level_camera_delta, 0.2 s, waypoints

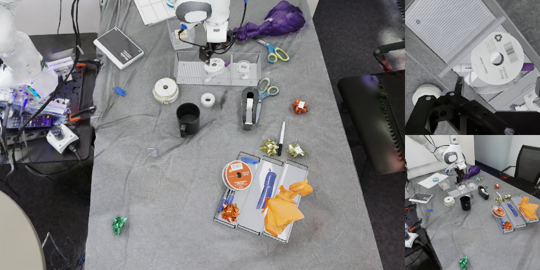R 47 1072 885, 2 100 -2, 72 0 70, 87. Camera 1161, 0 89 46, 100 0 0

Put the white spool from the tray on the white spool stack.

R502504507503502503501
